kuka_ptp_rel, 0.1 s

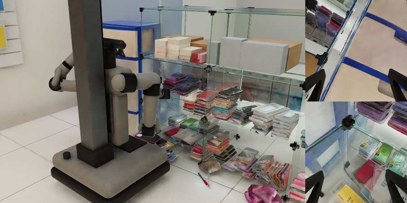R joints 9 6 -36 -137 -18 64 -13, 478 53 376, 75 47 -46, 57 -82 8, 88. L joints 43 71 125 -141 29 -37 -90, 283 244 637, 77 -1 -64, -31 86 -40, 90. Camera -1043 -1102 1031, 73 59 -34, 63 -78 0

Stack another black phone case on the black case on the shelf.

R: PTP_REL {A1 0.17, A2 2.81, A3 -1.45, A4 -1.69, A5 0.01, A6 -1.76, A7 -0.94}
R: GRIP(89.8)
L: GRIP(89.4)
